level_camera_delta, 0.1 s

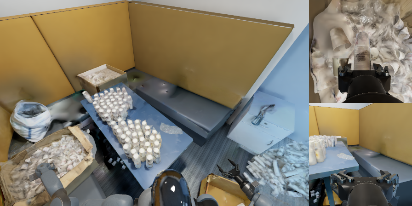R 512 1003 341, -37 28 88, 92 0 39, 103. L -895 1246 314, -43 89 14, -50 -36 79, 73. Camera 1143, 0 73 68, 100 0 0

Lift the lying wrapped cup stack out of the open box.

L499502500500500500461
